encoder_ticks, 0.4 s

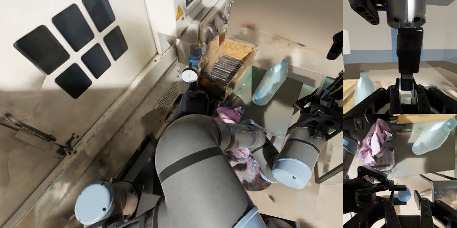R joints -82 -83 -101 -85 90 -54, 455 -373 302, 1 0 -100, 88 -47 1, 49. L joints -146 -136 -91 46 118 0, 449 -369 294, 89 -46 0, -46 -89 0, 30. Camera 64 11 748, 46 20 -86, 21 -97 -11
1117,1103,895,1076,3072,1431,49,386,506,1016,2574,3395,2044,30

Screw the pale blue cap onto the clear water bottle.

1117,1102,893,1077,3071,1431,4,386,506,1016,2574,3395,2044,5
